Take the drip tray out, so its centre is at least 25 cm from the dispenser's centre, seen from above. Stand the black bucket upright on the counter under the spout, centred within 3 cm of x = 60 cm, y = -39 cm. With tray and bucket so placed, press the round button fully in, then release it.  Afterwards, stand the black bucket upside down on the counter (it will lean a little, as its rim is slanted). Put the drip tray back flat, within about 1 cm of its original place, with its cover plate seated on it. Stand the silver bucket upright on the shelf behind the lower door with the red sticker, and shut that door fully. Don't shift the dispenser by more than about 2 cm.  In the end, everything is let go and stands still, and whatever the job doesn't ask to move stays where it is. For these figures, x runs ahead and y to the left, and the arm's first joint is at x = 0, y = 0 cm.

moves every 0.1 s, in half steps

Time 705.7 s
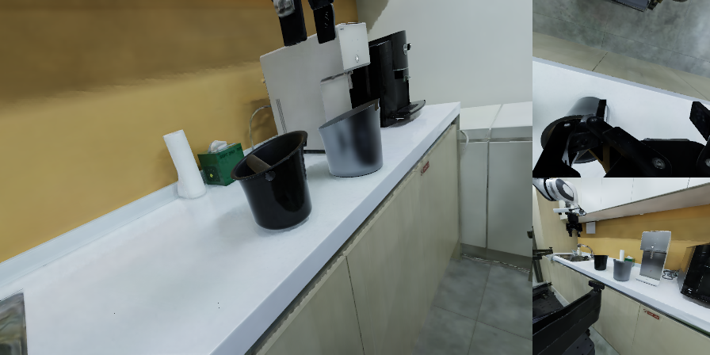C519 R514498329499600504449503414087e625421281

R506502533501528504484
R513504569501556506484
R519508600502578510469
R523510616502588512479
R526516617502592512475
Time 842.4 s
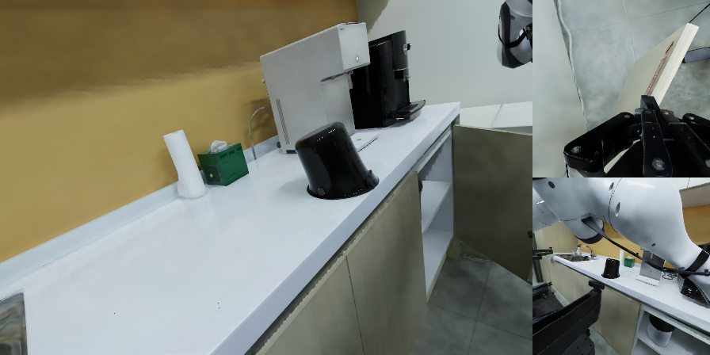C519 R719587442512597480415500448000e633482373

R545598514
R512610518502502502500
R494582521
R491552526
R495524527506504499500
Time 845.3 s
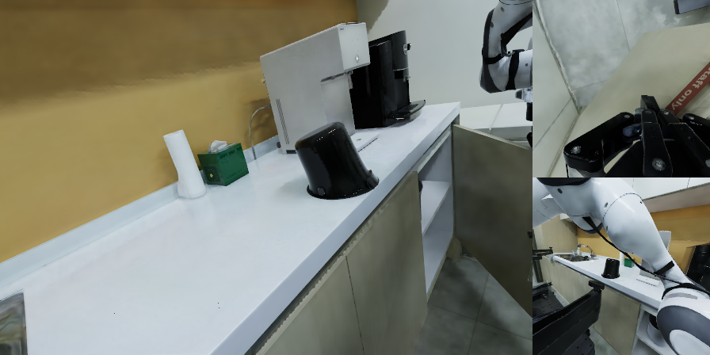C519 R690605444498600500412498452000e624474372

R344482458529496523500e484386448
R346480461531496523500e496394446
R347478465533496522500
R352478470533494522500
R360476477535494522500
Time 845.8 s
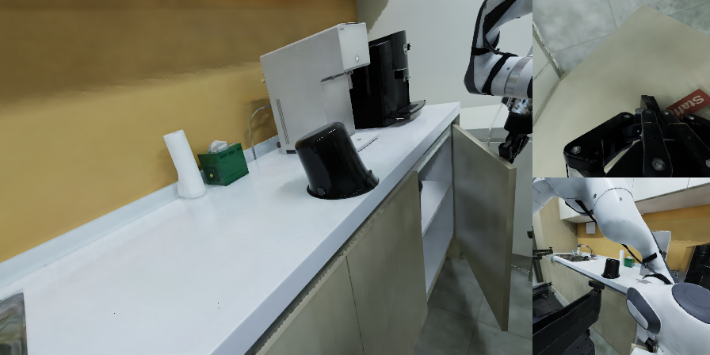C519 R661605444484596523411496454000e623461366

R366478492536494520500
R370478504538494517500
R375480515537494515500
R378482523539492515500
R389484527537490513500
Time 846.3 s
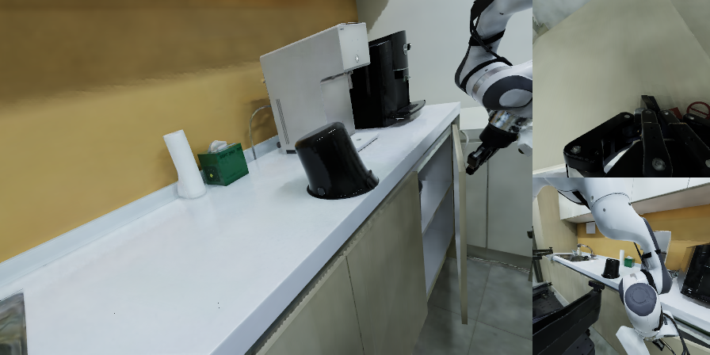C519 R637605450473585546411496454000e626458364

R400488531537488512500
R417494534532488510500
R428500538532488510500
R439504542528490509500
R443508545528490509500
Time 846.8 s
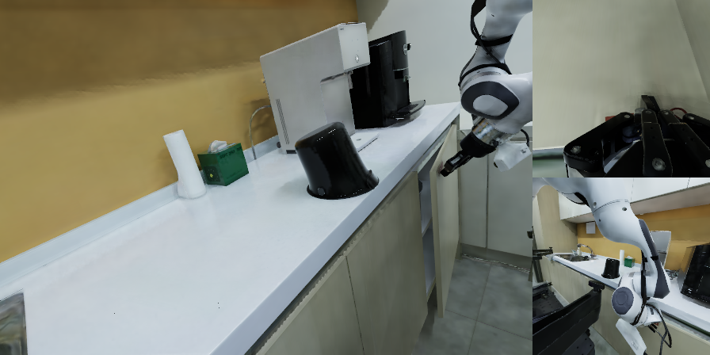C519 R622604455466573559412498452000e627459365

R453506541522492508500e479524518
R462506536517492505500e470520516
R469504528514492501500
R468502526512492500500
R468500526510492498500
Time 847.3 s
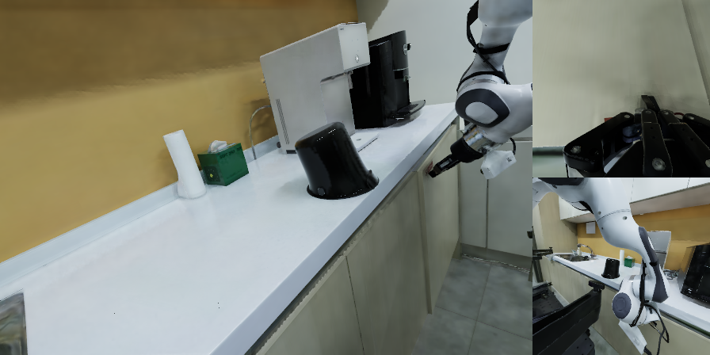C519 R616605461462567564413497451000e625463367

R470500526510494498500e457510512
R479500518510494498500e461508509
R484500511508494499500
R487500506506492497500
R489498506506492499500
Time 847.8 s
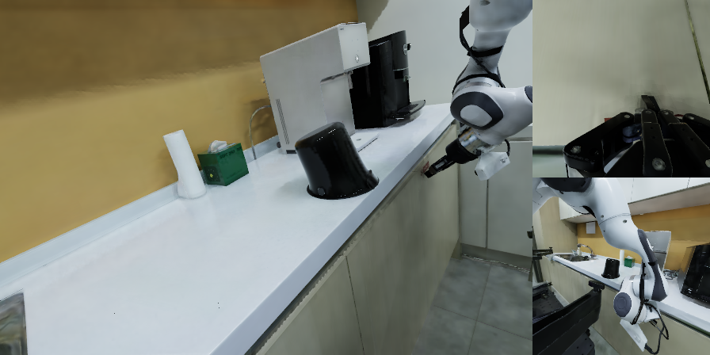C519 R615605463463566565413499451000e621464368

R489496506506494499500
R489496506506494499500
R487496505504494499500
R487496505504494499500
R487496505
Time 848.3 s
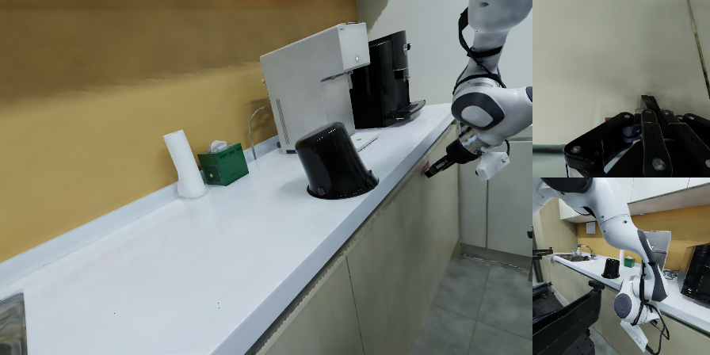C519 R615605463462566565413500450000e620464368

R487496505
R486496503
R486496503
R486496503
R510488488498498500515
